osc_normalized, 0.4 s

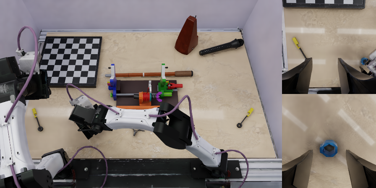R 174 193 33, 39 35 -85, 65 -76 -1, 59. L 244 360 231, 64 2 -77, 1 -100 -1, 44. Camera -165 -13 957, 48 1 -88, 0 -100 -1

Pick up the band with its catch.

[0.004, 0.000, -0.013, 0.000, 0.000, 0.000, -0.36, 0.000, 0.000, 0.000, 0.000, 0.000, 0.000, -0.02]
